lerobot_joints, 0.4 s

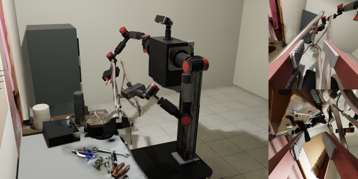R joints -8 14 -29 -103 5 -30 -96, 351 -330 197, 42 82 -38, -72 56 41, 36. L joints -90 -84 126 -127 -61 59 27, 312 16 263, 9 -99 -13, -95 -12 28, 37. Camera 864 1674 889, -32 -88 -34, -94 34 0
{"right_j1.pos": -8.2, "right_j2.pos": 14.4, "right_j3.pos": -29.5, "right_j4.pos": -103.2, "right_j5.pos": 4.7, "right_j6.pos": -29.9, "right_j7.pos": -96.1, "right_grip.pos": 51, "left_j1.pos": -89.5, "left_j2.pos": -83.6, "left_j3.pos": 125.7, "left_j4.pos": -127.4, "left_j5.pos": -61.3, "left_j6.pos": 59.5, "left_j7.pos": 27.4, "left_grip.pos": 53}

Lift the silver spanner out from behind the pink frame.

{"right_j1.pos": -16.6, "right_j2.pos": 36.3, "right_j3.pos": -22.9, "right_j4.pos": -88.5, "right_j5.pos": -1.1, "right_j6.pos": -25.0, "right_j7.pos": -108.7, "right_grip.pos": 50, "left_j1.pos": -109.4, "left_j2.pos": -89.9, "left_j3.pos": 132.9, "left_j4.pos": -113.7, "left_j5.pos": -41.5, "left_j6.pos": 65.6, "left_j7.pos": 21.8, "left_grip.pos": 53}
